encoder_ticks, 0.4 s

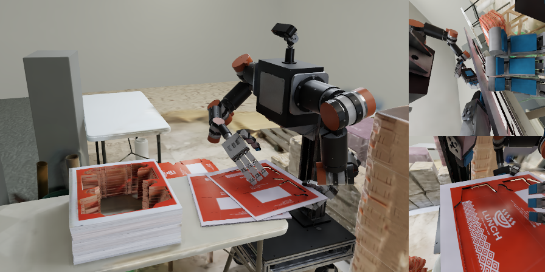R joints 143 -97 -2 58 -45 22 -43, 177 48 102, -71 -18 -68, -40 -70 60, 142, tips -101 -33 150, -165 -201 126, -135 -219 124, -108 -240 120. L joints -75 -96 36 71 50 -111 -81, 40 240 14, 59 -60 54, 38 -39 -84, 0, tips -98 72 132, -82 88 115, -48 87 89, -24 101 77. Camera 1035 1614 867, -32 -88 -34, -94 34 0
3673,943,2022,2706,1533,2298,1557,142,-101,-33,150,-165,-201,126,-135,-219,124,-108,-240,120,1199,958,2459,2853,2618,788,1121,0,-98,72,132,-82,88,115,-48,87,89,-24,101,77

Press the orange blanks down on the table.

3673,943,2022,2706,1533,2298,1556,142,-102,-34,149,-165,-201,126,-135,-219,125,-107,-240,121,1173,998,2446,3084,2601,722,1232,0,-98,72,131,-82,88,114,-48,87,89,-24,101,76
